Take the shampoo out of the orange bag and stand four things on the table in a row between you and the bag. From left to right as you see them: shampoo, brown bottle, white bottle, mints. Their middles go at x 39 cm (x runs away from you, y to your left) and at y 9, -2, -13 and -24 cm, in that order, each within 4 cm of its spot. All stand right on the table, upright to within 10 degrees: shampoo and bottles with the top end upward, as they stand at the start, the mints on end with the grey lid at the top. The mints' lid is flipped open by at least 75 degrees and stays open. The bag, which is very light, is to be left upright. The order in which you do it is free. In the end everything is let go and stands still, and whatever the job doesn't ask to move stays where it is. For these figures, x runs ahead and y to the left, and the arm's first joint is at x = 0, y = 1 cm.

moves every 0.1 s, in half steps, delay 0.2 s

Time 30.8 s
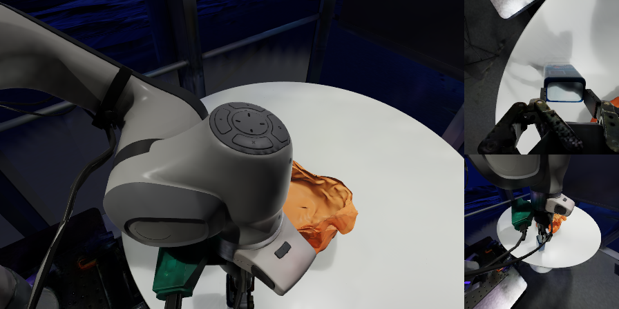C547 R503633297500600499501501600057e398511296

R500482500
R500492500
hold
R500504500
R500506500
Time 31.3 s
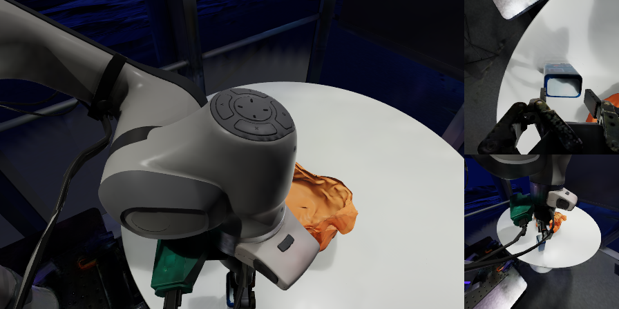C547 R503629297500600500499500600057e396511295

R500506500
R500506500
R500506500
R500506500
R500506500
R501504502
R501504502
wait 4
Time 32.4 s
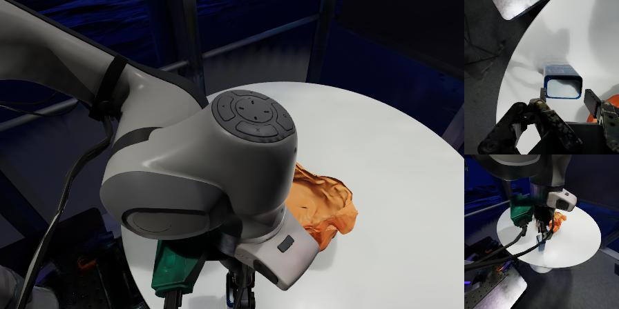C547 R503630297499600500499500600057e397511296

hold
R504500501
R506500500
R506502500
R506506500
R506508500
R507510502
R509512501
R509512501
R509512501
R507512502
R507512502
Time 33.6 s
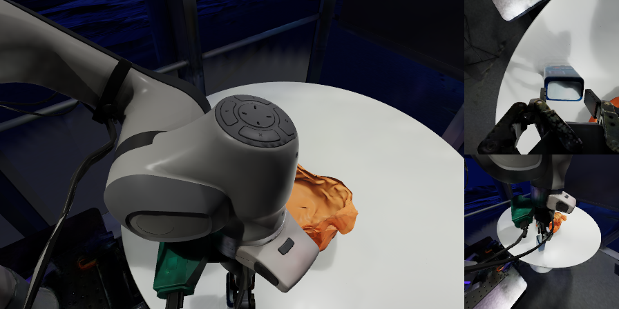C547 R503631297498600499499501600057e398511296

R507514502
R505514503
R505514503
R505514503
R500500500500500500500
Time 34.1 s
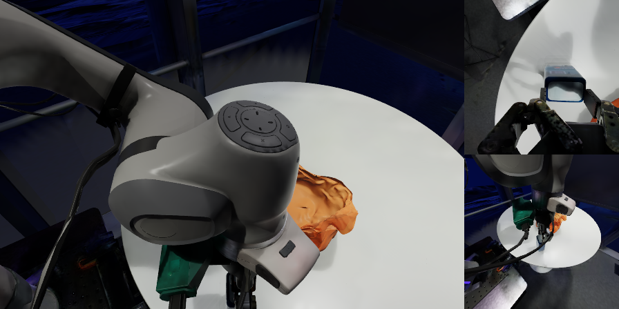C547 R504633297498600499499501600057e399512296

R500500500
hold
hold
R500500500500500500486
R500500500500500500486
R498502501500500500489
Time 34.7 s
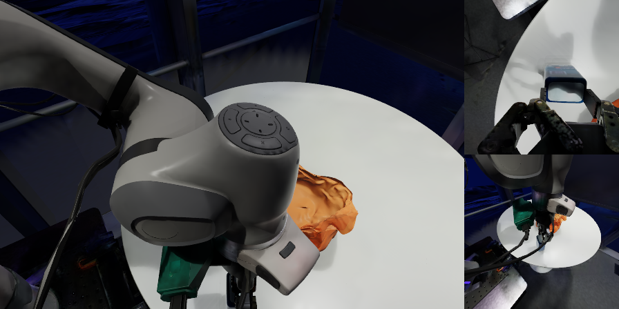C547 R504633297499600499499501600053e399512296

R497502499500500500492
R497502499500500500492
R497502499500500500492
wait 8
R497496499500512500490
R497490499500524500490
R497490497500562500490
R497490497500594500490
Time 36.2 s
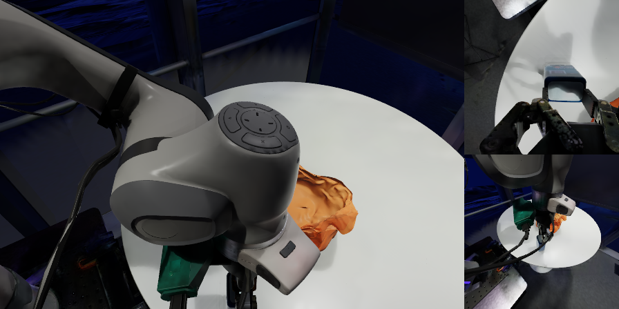C547 R504633296499600499506501600051e399512296

R495490497500620500490
R496490501503634501490
R496492506503622501490
R494494508503608501490
R496500512503574501490
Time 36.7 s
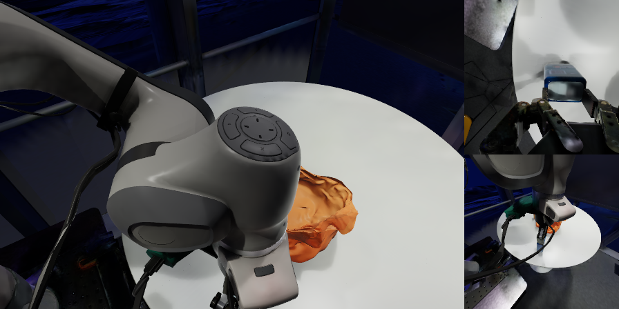C547 R504633294499600499565502576051e399512296

R496506512504548501490
R496508512502528499490
R497512511499516498490
R497510511494510494490
R497510509489508491490
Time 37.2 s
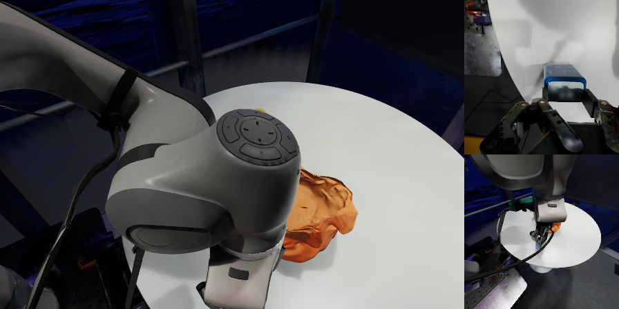C547 R503633295499600498585502553052e398512296

R497508509481504487490
R499508509476504485490
R498506507470504480490
R496506508470504479490
R496506508466502475490
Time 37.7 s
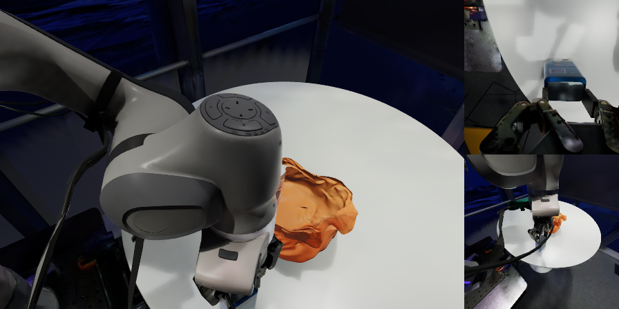C547 R503632295505599486586503551052e396511297

R494506508465502476490
R495506510464502474490
R495506510464502474490
R495506510464502474490
R495506510464502474490
